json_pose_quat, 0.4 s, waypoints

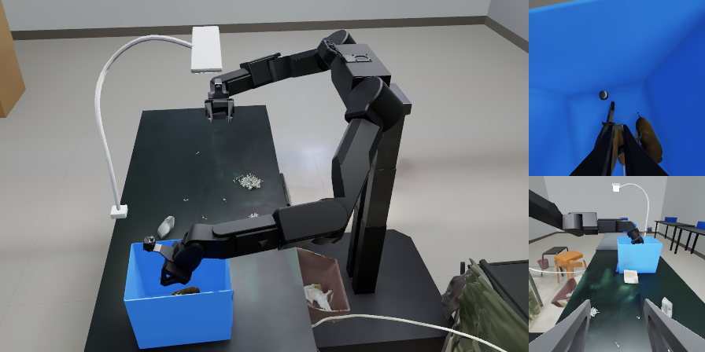R 422 -120 266, -1 100 -2, 100 1 0, 54. L 588 477 128, 55 -10 -83, -17 -99 0, 10. Camera 432 1384 1056, -9 -82 -56, -99 11 0
{"right": {"position": [0.422, -0.120, 0.266], "rotation": [0.496, -0.503, -0.509, -0.492], "gripper": 0.054}, "left": {"position": [0.588, 0.477, 0.128], "rotation": [0.026, 0.952, -0.081, 0.293], "gripper": 0.010}}

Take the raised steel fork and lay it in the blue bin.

{"right": {"position": [0.423, -0.130, 0.262], "rotation": [0.491, -0.510, -0.506, -0.492], "gripper": 0.055}, "left": {"position": [0.587, 0.475, 0.102], "rotation": [0.027, 0.956, -0.081, 0.280], "gripper": 0.006}}
